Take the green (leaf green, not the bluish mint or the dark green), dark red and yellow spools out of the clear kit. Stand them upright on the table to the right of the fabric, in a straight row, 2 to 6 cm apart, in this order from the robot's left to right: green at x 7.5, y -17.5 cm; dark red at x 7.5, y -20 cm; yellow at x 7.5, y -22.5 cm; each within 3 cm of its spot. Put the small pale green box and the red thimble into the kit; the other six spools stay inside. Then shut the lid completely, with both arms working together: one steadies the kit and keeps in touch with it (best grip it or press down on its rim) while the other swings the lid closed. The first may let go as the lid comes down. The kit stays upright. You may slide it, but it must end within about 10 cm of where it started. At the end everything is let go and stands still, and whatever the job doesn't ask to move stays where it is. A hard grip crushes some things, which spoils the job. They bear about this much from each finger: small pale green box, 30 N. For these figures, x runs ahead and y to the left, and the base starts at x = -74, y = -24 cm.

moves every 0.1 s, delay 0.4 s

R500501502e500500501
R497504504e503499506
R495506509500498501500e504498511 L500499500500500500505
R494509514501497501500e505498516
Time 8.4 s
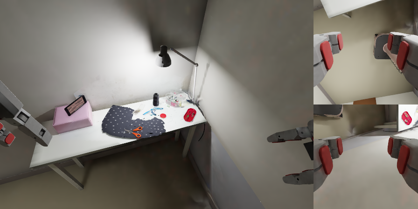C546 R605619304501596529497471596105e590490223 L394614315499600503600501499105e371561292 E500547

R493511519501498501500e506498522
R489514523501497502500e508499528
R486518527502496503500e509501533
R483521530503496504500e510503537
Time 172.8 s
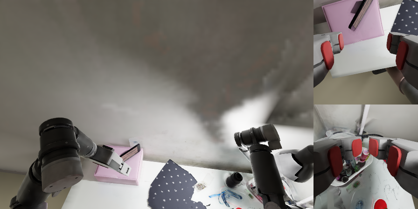C546 R650692294567569474484480403016e581615261 L457666314507598521593501463105e422611268 E500547

hold
hold
hold
hold
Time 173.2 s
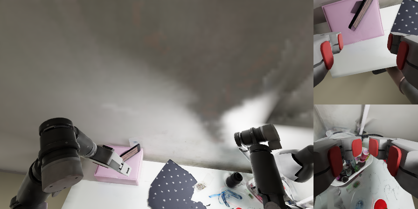C546 R650692294567569474484480403016e581615261 L457666314507598521593501463105e422611268 E500547

hold
hold
hold
hold
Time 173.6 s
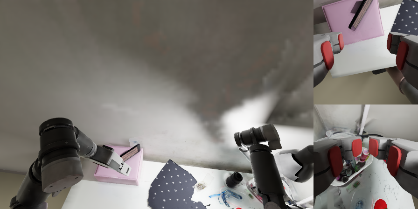C546 R650692294567569474484480403016e581615261 L457666314507598521593501463104e422611268 E500547

hold
hold
hold
hold
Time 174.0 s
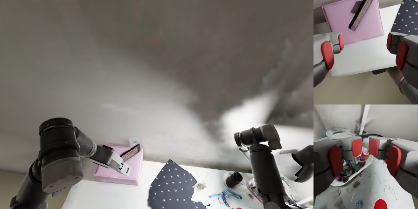C546 R650692294567569474484480403016e581615261 L457666314507598521593501463105e422611268 E500547

hold
hold
hold
hold
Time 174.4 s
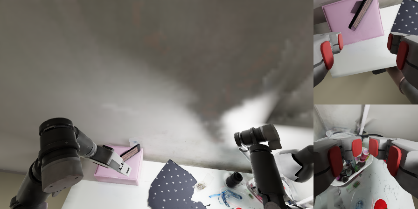C546 R650692294567569474484480403016e581615261 L457666314507598521593501463106e422611268 E500547

hold
hold
hold
hold
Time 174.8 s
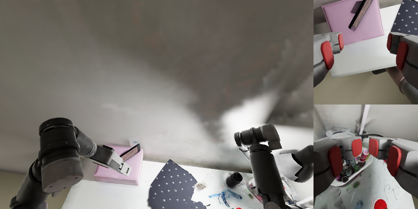C546 R650692294567569474484480403016e581615261 L457666314507598521593501463104e422611268 E500547

hold
hold
hold
hold
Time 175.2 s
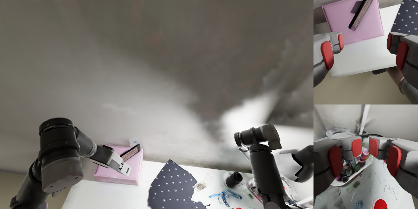C546 R650692294567569474484480403016e581615261 L457666314507598521593501463105e422611268 E500547

hold
hold
hold
hold
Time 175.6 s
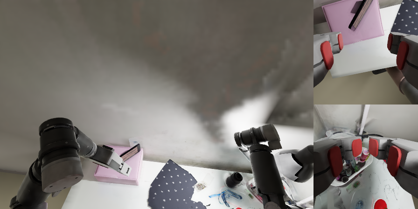C546 R650692294567569474484480403016e581615261 L457666314507598521593501463105e422611268 E500547

hold
hold
hold
hold
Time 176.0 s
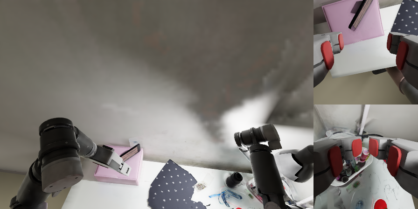C546 R650692294567569474484480403016e581615261 L457666314507598521593501463104e422611268 E500547

hold
hold
hold
hold
